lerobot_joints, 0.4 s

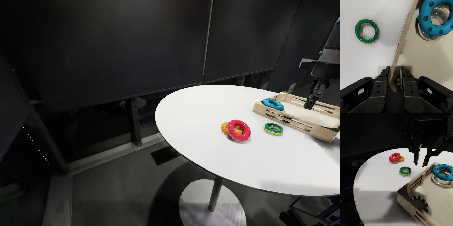R joints -218 -94 118 -114 -90 -57, 419 -159 125, 0 0 -100, 33 -94 0, 19. Camera 278 551 364, 76 -43 -50, -50 -87 -2
{"j1.pos": -218.2, "j2.pos": -94.1, "j3.pos": 118.0, "j4.pos": -114.0, "j5.pos": -89.9, "j6.pos": -57.5, "grip.pos": 23}

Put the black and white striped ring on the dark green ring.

{"j1.pos": -228.9, "j2.pos": -89.8, "j3.pos": 126.2, "j4.pos": -126.6, "j5.pos": -89.9, "j6.pos": -68.2, "grip.pos": 23}
